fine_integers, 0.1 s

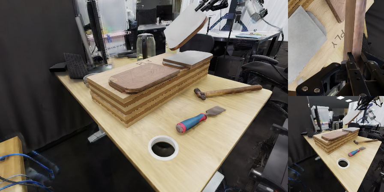R 545 -59 365, 58 45 -68, 32 64 70, 15. Camera 164 513 357, 70 -51 -50, -61 -79 -4
54540,-5913,36498,7442,24045,8983,1477

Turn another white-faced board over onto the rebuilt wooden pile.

57026,-2854,37885,6153,26455,7718,0
